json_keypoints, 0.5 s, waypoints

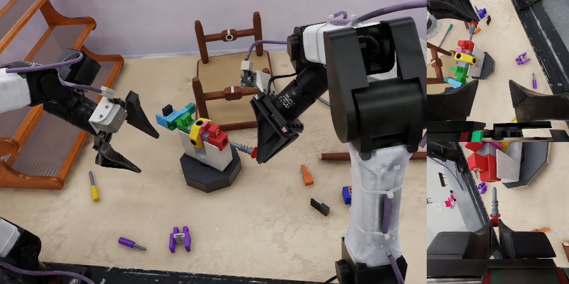R 241 -129 121, -28 72 -64, 64 -36 -68, 11. L 224 97 152, -12 -83 -55, -93 29 -23, 77. Camera -250 -196 701, 65 21 -73, 14 -98 -16
{"right": {"points": [273.7, -214.7, 198.2, 230.4, -123.1, 132.0, 250.6, -134.4, 110.6]}, "left": {"points": [238.2, 196.0, 218.1, 178.8, 110.7, 141.0, 268.6, 82.7, 163.4]}}

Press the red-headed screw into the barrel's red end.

{"right": {"points": [270.0, -207.4, 199.2, 232.0, -117.3, 128.9, 245.0, -124.5, 115.5]}, "left": {"points": [238.4, 195.9, 218.0, 178.7, 110.7, 141.0, 268.9, 82.6, 163.3]}}
